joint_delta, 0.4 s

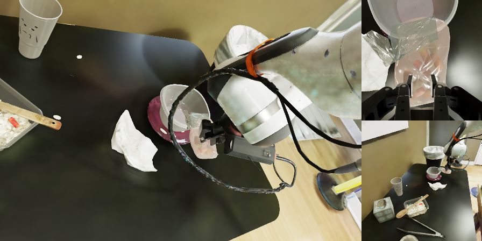R joints -10 21 -23 -135 33 161 -46, 438 -315 139, 15 -5 -99, -29 -96 0, 31. Camera 149 251 720, 42 -60 -68, -31 -80 51

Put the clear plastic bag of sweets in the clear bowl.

R591580427618468433795469
